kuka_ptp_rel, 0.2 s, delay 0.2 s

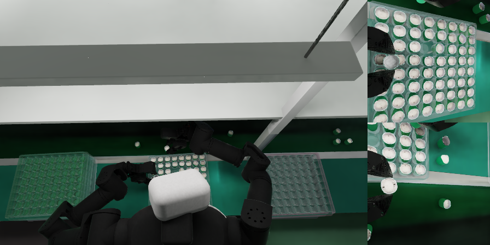R joints -56 -23 72 -96 -14 53 50, 427 62 96, -2 50 -87, 100 4 0, 30. L joints 4 53 -27 -140 -12 53 -64, 268 124 95, 2 -50 -86, -100 -5 1, 29. Camera 21 -14 1334, 41 -1 -91, -2 -100 0

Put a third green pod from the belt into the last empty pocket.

R: PTP_REL {A1 1.45, A2 -1.92, A3 -0.26, A4 -3.87, A5 -0.33, A6 1.47, A7 -1.06}
R: GRIP(17.7)
L: PTP_REL {A1 6.64, A2 2.20, A3 6.40, A4 0.13, A5 2.14, A6 -3.73, A7 1.24}
L: GRIP(19.9)
